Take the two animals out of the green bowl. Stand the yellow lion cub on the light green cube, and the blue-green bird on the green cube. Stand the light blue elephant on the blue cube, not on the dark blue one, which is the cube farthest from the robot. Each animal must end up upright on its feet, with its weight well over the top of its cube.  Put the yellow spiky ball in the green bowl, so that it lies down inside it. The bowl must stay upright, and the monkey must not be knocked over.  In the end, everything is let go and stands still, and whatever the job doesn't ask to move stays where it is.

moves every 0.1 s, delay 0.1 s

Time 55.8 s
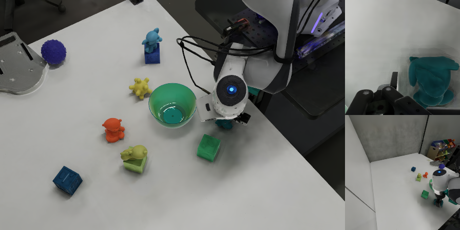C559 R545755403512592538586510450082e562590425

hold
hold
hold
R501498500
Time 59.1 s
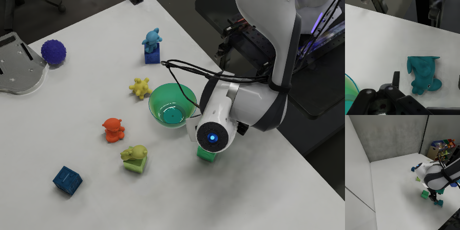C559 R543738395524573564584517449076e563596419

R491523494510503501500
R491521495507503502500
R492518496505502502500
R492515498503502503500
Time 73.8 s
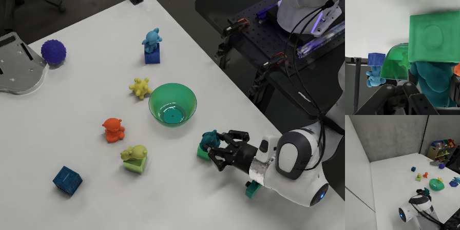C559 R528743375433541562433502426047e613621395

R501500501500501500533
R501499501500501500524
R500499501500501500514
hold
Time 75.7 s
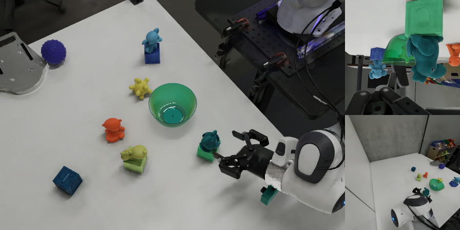C559 R534731367435545561432503427084e615612398

R467475535489505479500
R470482536489504479500
R473487534489503480500
R477491530489503481500
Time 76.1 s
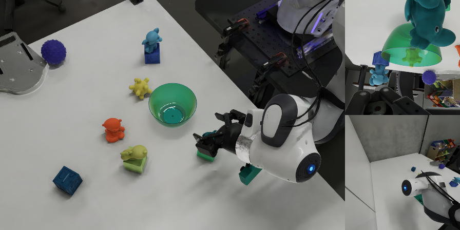C559 R521723377449561560429509430084e604596405

R476494529489503481500
R474497528489503481500
R474498525489503482500
R473499525489503482500
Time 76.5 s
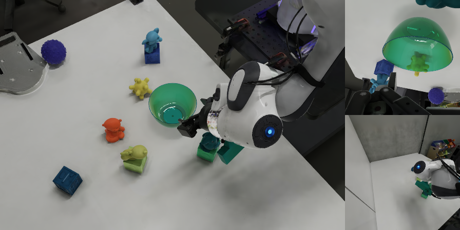C559 R512721386463574556427515433084e593588412

R472499524489503482500
R474500522489502483500
R473499521489502482500
R472499521489503482500
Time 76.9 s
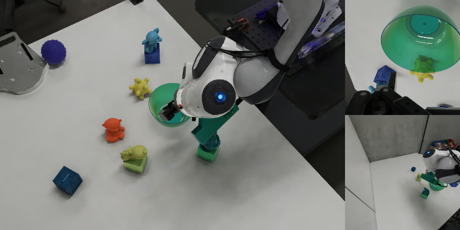C559 R502722396479584551427521435084e582584418

R473499519489503483500
R469500518489503484500
R467501518490503483500
R468501517491502484500
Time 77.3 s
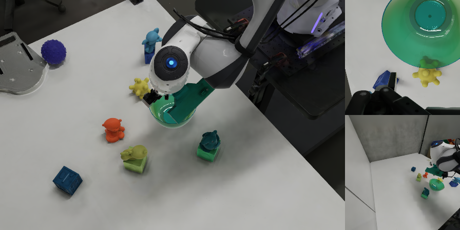C559 R493722405496590542428527436084e572583424

R468507518492503483500
R467513518493503483500
R466519518493503483500
R464525518494503483500
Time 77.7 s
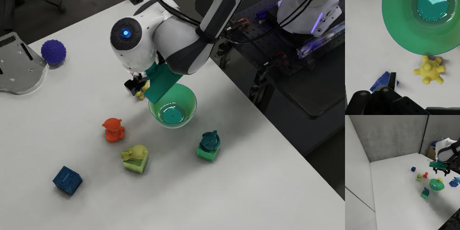C559 R485722413512593534430532436084e561585430

R464528517494503483500
R466528515494503484500
R471524510495502487500
R480524506496501490500
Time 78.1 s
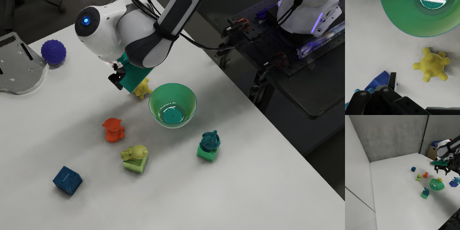C559 R476728421527592526433538436084e549594434

R488524503498501493500
R494523501498500494500
R497520500499500495500
R497517500499500496500
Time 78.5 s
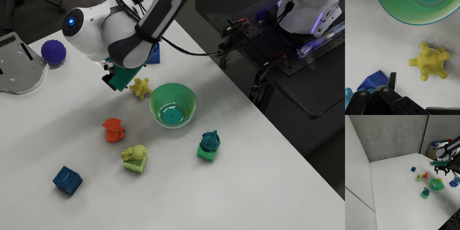C559 R472734424533591524435541436084e543602436

R497513501499501496500
R497512502499501496500
R497511502498501496500
R497511502498501497500
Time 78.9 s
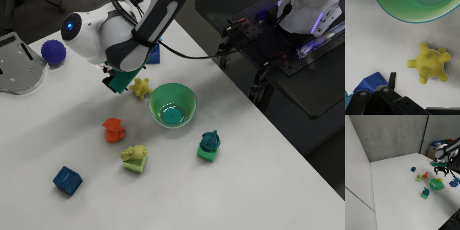C559 R472738425536591523436542435084e541605436

R498510502499501497500
R499508500
R499505498
R499504497
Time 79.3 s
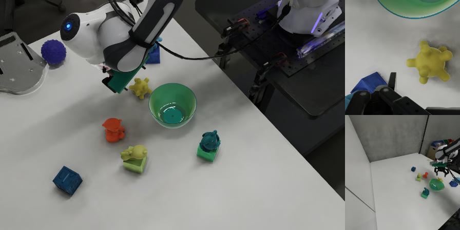C559 R472740426537590523436542436084e540607437

R499503498
R499502498
R499502499
R499502500
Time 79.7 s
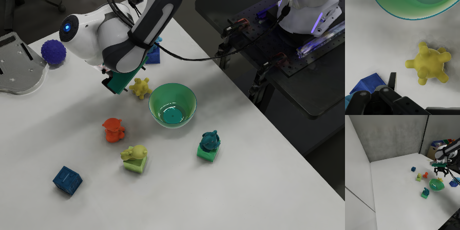C559 R472740426538590522437543436084e539608437

hold
hold
hold
hold
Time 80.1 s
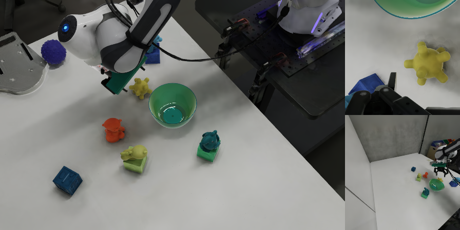C559 R471741426539590522437543436084e538609437

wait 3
R504506503499498500500
R506514505497497500500
R510523508497497500500
R511530509497498501500
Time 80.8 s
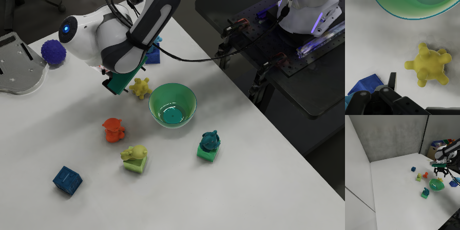C559 R472742426539589522438543434084e538610437

R512533509497499501500
R511532507
R508526505
R506520503
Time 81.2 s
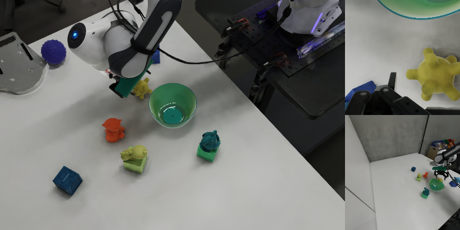C559 R476751429540589521440543433084e537612438

R503513502499500503500
R501508501499500503500
R500505501499500503500
R500504500
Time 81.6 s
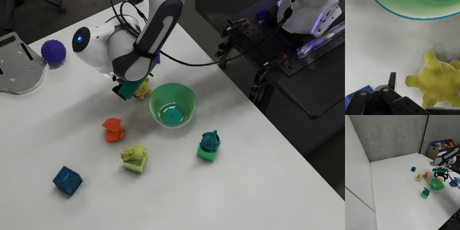C559 R477754429540589521440543433084e537614437

R500504500499500503460
R500504500499500502460
R500504501499500502460
R501503501499500502460
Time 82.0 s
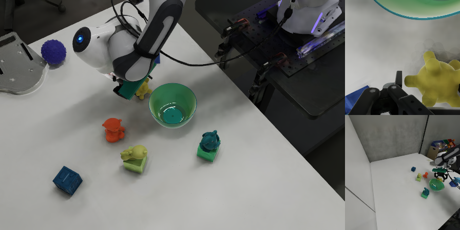C559 R477755429539590521440542433065e537614437

R501501501499500501460
R501502500499500501460
R501502500499500501460
R501502500499500501460
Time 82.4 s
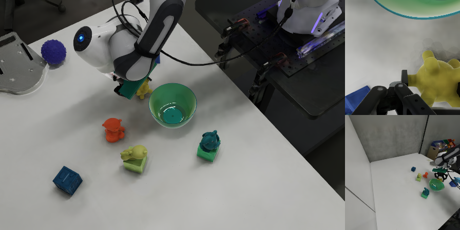C559 R477755429539590521439542432058e537613437

R501502500
R501502500
R501502500
R501502500
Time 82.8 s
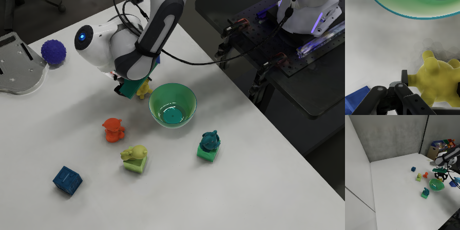C559 R477755429538590520439541432058e537612438

R501491500
R501480500
R501464500
R500449500
R501438500
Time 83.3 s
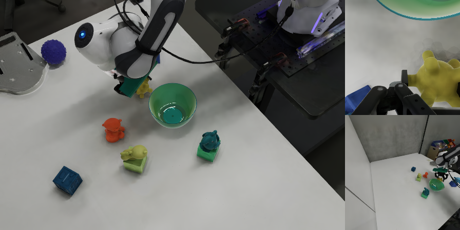C559 R477752429537591519438539432058e538610438

R503431503
R506429505503499498490
R507430507504499497490
R518443498502499502490
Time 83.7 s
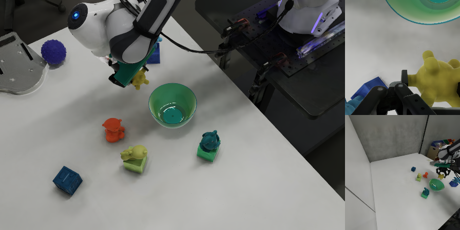C559 R475737427536592516437537432058e542600440

R528455490500499507490
R531468490500499507490
R536478485498500510490
R538484482497502513490
